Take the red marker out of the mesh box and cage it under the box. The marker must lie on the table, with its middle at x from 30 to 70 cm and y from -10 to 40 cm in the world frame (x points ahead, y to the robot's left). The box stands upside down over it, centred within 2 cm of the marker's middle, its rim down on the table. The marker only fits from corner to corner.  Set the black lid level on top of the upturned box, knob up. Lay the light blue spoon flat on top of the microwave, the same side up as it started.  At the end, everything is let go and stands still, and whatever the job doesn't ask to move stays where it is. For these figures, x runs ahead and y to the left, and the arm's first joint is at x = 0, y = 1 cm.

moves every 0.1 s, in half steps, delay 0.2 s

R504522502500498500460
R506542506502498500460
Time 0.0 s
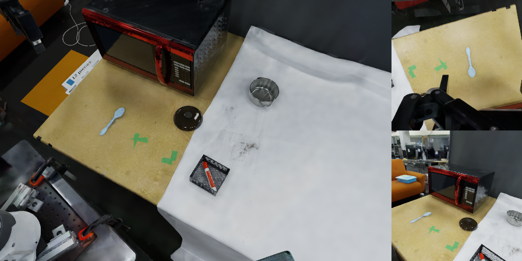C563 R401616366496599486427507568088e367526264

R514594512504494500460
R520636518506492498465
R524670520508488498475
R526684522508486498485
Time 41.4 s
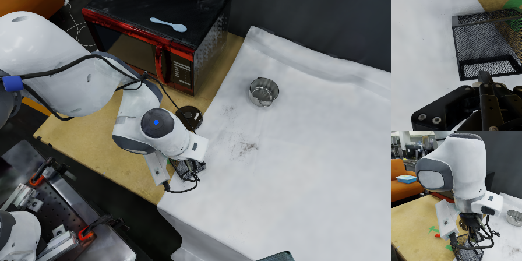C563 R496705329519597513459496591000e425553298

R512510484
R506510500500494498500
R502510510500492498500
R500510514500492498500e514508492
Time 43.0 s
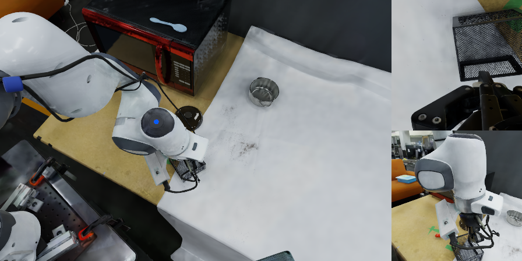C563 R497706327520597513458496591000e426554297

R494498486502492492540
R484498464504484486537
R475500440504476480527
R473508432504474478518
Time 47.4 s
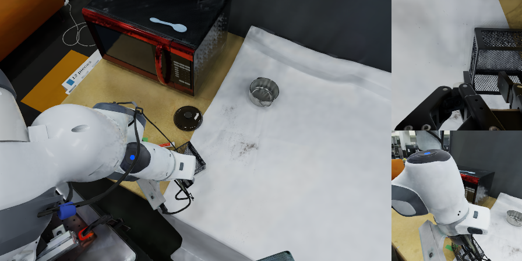C563 R494712318531593522444500583039e442562273

R526564520500506502500
R526570520
R526572520
R526564516
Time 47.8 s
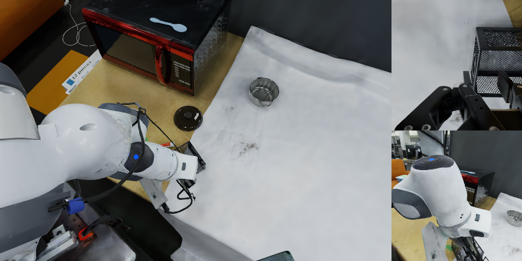C563 R496716319531593521445499583039e443565275

R524556514
R520542510
R516532508
R514526506500500498460
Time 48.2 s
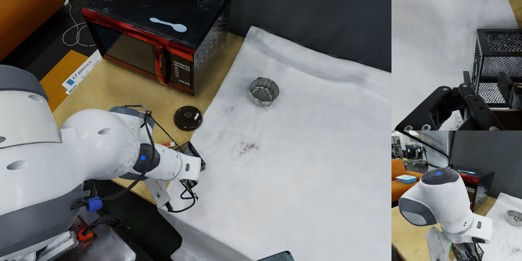C563 R498721320530593521446499584039e446570276

R512522506500500498460
R510520506498500498463e506518518
R508518504498500498473e504516518
R506514504498500498484
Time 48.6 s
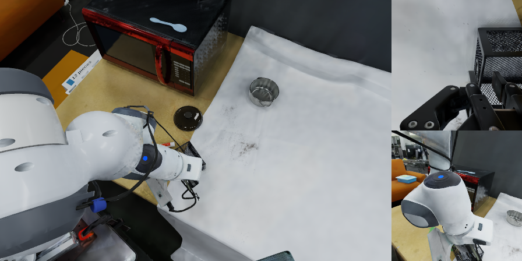C563 R499723321531593521446498584016e447571277

R502508504500500498494
R498506502
R498506500
R496506498
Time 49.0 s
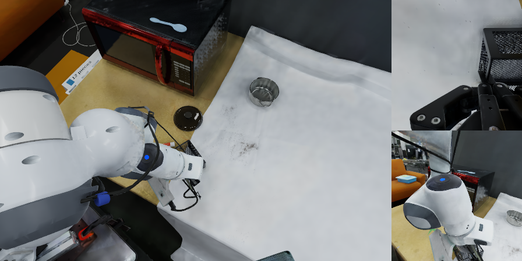C563 R500724321532593521445500584003e447573279

R496506498
R496506498
R496506498
R496506498
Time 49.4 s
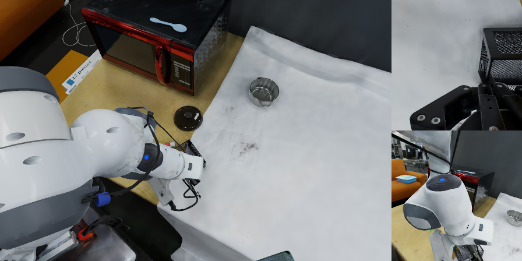C563 R500724322532592521446500584003e447573279

R496506498
R496506498
R496506498
R496506498
R496506498
R496506498
R494502498
R494498498
R490488498
R488480498
R486474496498506506496
R484468494496510510496
R484464492492518516496
R484460490490522522496
R486456492488524524496
R488452494490526524496
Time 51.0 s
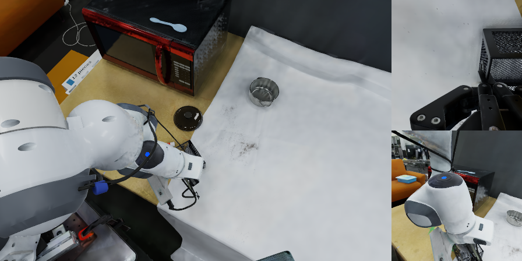C563 R499724320528595516451500587003e443570285

R488452496490526524496
R486452498492526526496
R482456498494528526496
R480460498496528528496
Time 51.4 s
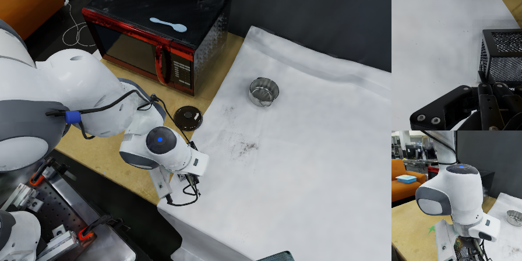C563 R498721318517598505463502593003e432565302

R478464496496530530496
R476466494498530532496
R476470492498530536496e486482498
R476472494498532538496
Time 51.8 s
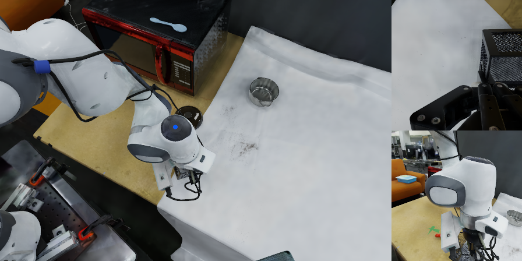C563 R497719317507600499474502597003e426564309

R476476494501534542496
R476478494501534542496
R478484496501534544496
R478488498501534544496
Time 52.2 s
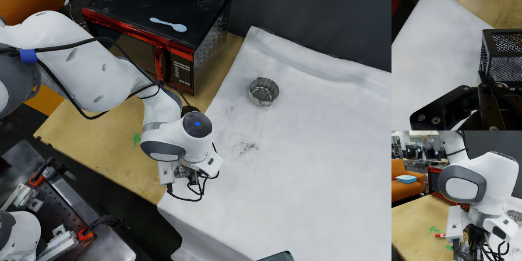C563 R495716315489599497489501599003e426564310

R480492498505536546496
R482494500507536546496
R482494500511538548496
R482492506513538550496
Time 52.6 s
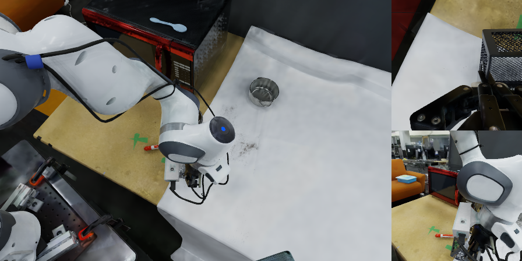C563 R491716313466594500508503600003e431568307

R482492514517540552496
R482492522521542552496
R484494528523544550496
R486494532525544548496
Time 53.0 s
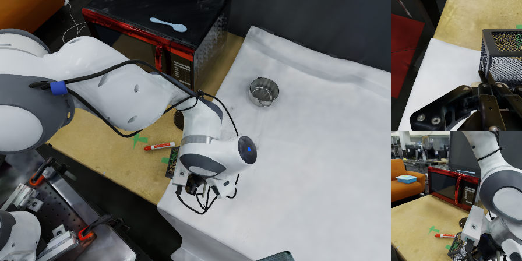C563 R488717310447584509525505597003e439576302

R488492536529542548496
R488492538531542546496
R490494538533540544496
R490494538533540544496
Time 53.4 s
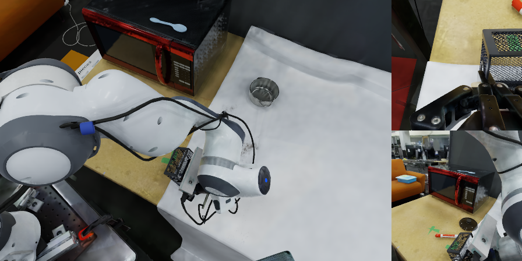C563 R486718310435572525540505591003e446584295

R494494538533538542496
R497496540535536540496
R500496538532532534496
R502498538530530530496
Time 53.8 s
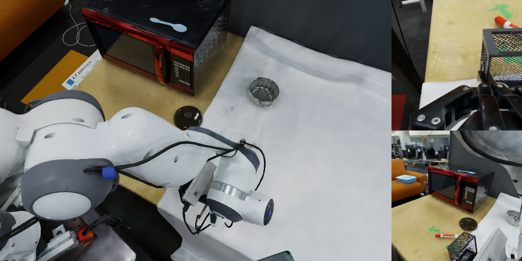C563 R483719311428555543554505584003e451594286

R508498536524522522496
R510498534518516514496
R514496534514512508496
R514496532512510504496
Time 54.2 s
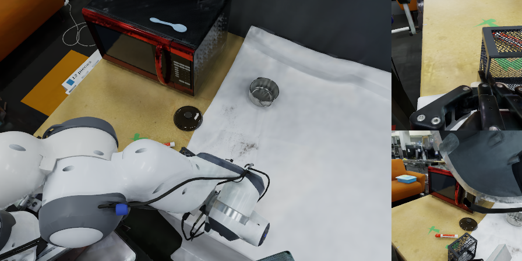C563 R481722311427542555562505578003e454602280

R514494532510508502496
R512494530510508502496
R512494530510508502496
R512494528510508502496
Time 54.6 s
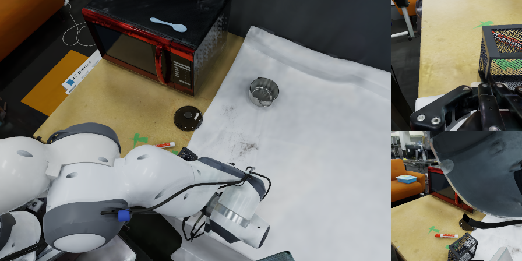C563 R482722312427541555562505578003e454604279

R512494528510508502496
R512494528510510500496
R512494528510510500496
R510494528510510500496
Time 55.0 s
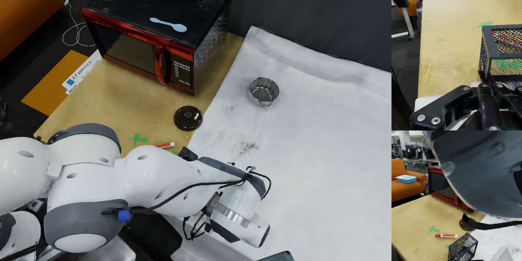C563 R482722312427540555562505578003e455605279

R512494528510510500496
R510494524510508500496
R510494516506506500496
R510494512506504500496
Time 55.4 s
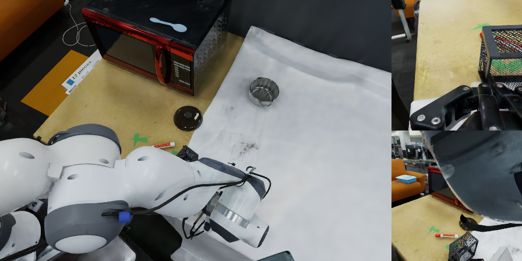C563 R482722314428539557563504577003e455605278

R510494512504504498496
R510494508
R508494506
R508494504
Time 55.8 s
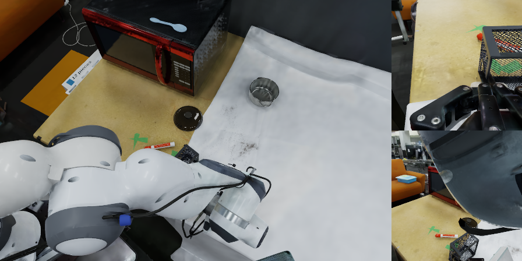C563 R483722315428538559564503576003e455605278

R506494504
R506494502
R504494500
R502494500
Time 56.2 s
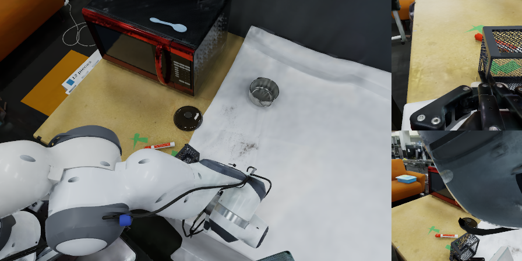C563 R483722315429538559565503576003e455605278

R502494498
R500494498
R500494498
R500494498
R498494498
R498494498
R498494500
R498494500
R498494498502500500524
R498494498502500500524
R502492496502498502523
